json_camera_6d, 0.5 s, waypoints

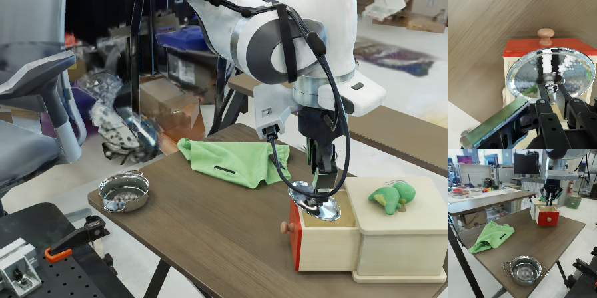R 156 69 900, 7 86 50, 0 -50 86, 17. Camera 649, 0 -86 -51
{"arm": {"position": [0.156, 0.069, 0.900], "rotation": [-0.998, 0.057, 0.037, 0.003, -0.503, 0.865], "gripper": 0.017}}

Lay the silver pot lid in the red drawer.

{"arm": {"position": [0.185, 0.090, 0.915], "rotation": [-0.996, 0.073, 0.051, 0.007, -0.508, 0.861], "gripper": 0.000}}
